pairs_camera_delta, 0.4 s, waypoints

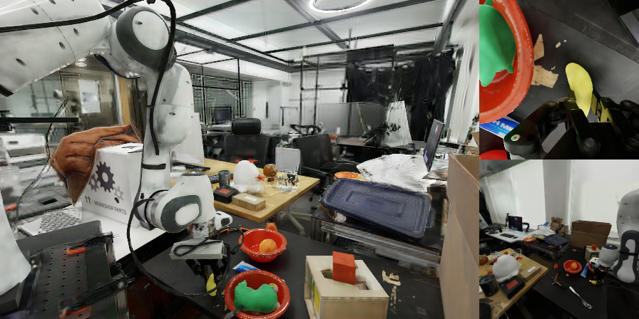R -85 373 707, 12 97 20, -98 9 16, 25. Camera 536, -2 -98 -22

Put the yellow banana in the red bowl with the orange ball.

position x=+12 y=-71 z=+9 rotation rx=-0.1 ry=-0.1 rz=+0.2 grip=-25
